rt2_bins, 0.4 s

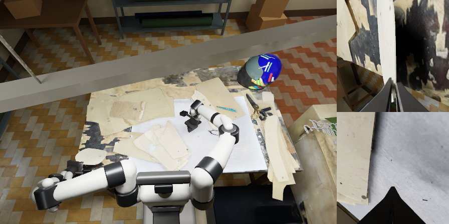R 421 -162 63, -21 26 -94, 61 -72 -33, 0. L 219 504 92, 66 -11 -74, -73 14 -67, 5. Camera -160 -24 1204, 54 0 -84, -4 -100 -2

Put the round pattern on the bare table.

0 128 128 128 128 128 128 255 124 129 106 131 141 128 255
